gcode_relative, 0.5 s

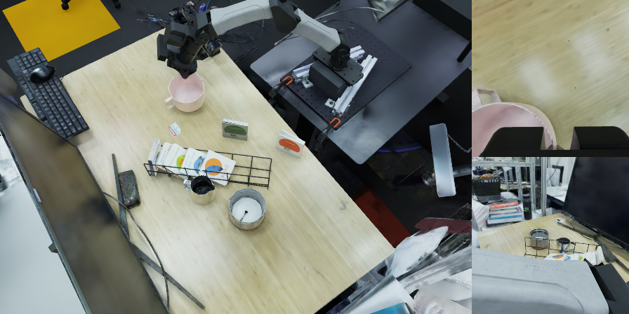R 457 -327 80, 39 -29 -87, -58 -81 1, 3. Camera 942 470 1245, -30 -33 -89, -74 67 0

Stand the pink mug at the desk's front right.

G91 G1 X-0.2 Y0.0 Z-0.4 A0.0 B0.0 C0.0 S0.0
